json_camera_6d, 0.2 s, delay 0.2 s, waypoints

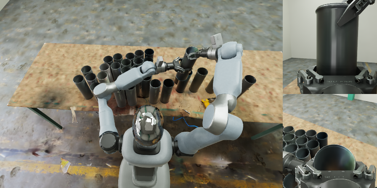R 314 -259 957, -34 -22 92, 89 -40 23, 87. L 340 -210 1036, 99 -12 9, 15 87 -47, 88. Camera 1224, -1 -53 -85
{"right": {"position": [0.314, -0.259, 0.957], "rotation": [-0.315, -0.890, -0.329, 0.887, -0.399, 0.231], "gripper": 0.087}, "left": {"position": [0.340, -0.210, 1.036], "rotation": [0.024, -0.475, -0.880, 0.152, 0.871, -0.467], "gripper": 0.088}}

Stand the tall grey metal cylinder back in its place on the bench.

{"right": {"position": [0.314, -0.259, 0.957], "rotation": [-0.316, -0.891, -0.327, 0.887, -0.400, 0.231], "gripper": 0.047}, "left": {"position": [0.340, -0.209, 1.036], "rotation": [0.027, -0.475, -0.879, 0.146, 0.872, -0.467], "gripper": 0.047}}
